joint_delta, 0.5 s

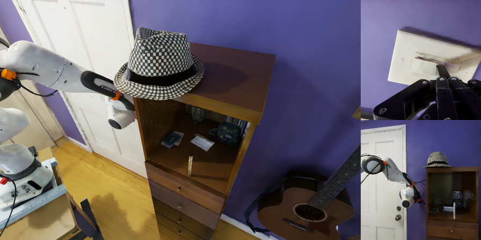R joints -64 25 51 -124 127 132 92, 712 -55 -301, 92 40 -2, 9 -24 -97, 0. Camera 255 -813 202, 50 59 -64, 76 -65 1

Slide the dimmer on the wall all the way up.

R472466510469495480517500
